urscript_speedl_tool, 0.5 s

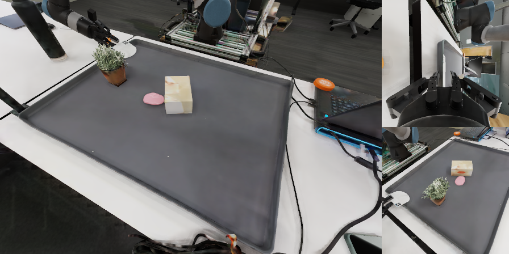R -359 365 771, 90 39 -21, 36 -92 -17, 31. Camera 408, 2 80 59, 100 -3 0

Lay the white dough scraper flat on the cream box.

speedl(in_tool([0.000, -0.001, -0.001, 0.00, 0.00, 0.00]), a=5)
rq_move(172)
